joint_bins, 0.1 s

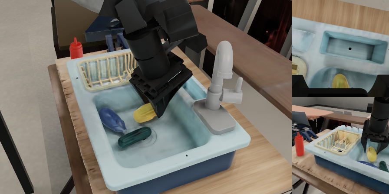R joints -16 118 93 -45 -11 -26, 424 -109 50, 37 8 -92, 21 -98 0, 42. Camera 240 -541 460, 28 72 -63, 93 -37 -1

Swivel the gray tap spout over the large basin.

127 126 136 118 127 128 143
